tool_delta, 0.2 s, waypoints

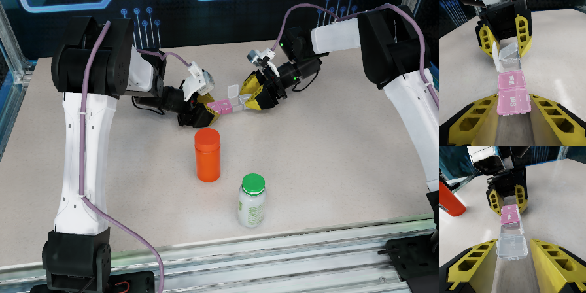R 65 593 775, -87 42 -25, -21 15 97, 47. L -20 607 745, 86 46 21, 21 7 -98, 41. Camera 620, 0 70 71, 100 1 0

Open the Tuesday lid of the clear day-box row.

R529526487494502488499 L498522509490504498489
